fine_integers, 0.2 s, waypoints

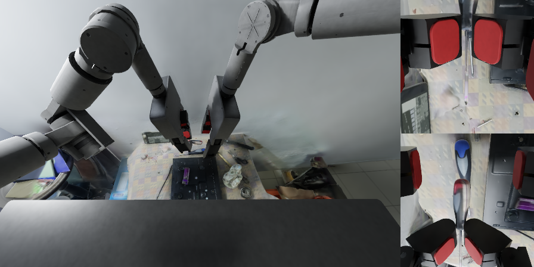R 483 -37 123, 7 15 -99, -99 -6 -8, 106. L 488 46 122, 8 -22 -97, -100 -2 -8, 2. Base. Head 0 52. Camera 139 -1 638, 61 -1 -79, -1 -100 1
48262,-3697,12270,-21732,20382,730,10600,48800,4646,12166,21500,-21319,3254,242,0,0,0,0,9059

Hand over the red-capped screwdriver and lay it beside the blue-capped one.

48104,-3997,12313,-21732,20382,730,10559,48799,4650,12163,21482,-21322,3249,0,-1,1,4,-1,9048
